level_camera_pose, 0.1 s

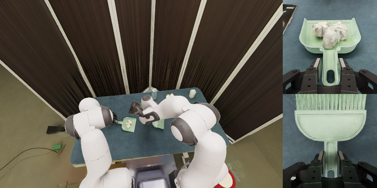R 45 1003 530, 9 100 -2, -15 0 -99, 21. L -265 1032 529, 74 66 -12, -15 0 -99, 28. Camera 1078, -2 76 65, 100 3 0
R511751382509600498485500401021 L434758382574566488485500401028

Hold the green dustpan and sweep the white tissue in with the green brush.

R513754383514599498485500401000 L434758382574566489485500401000
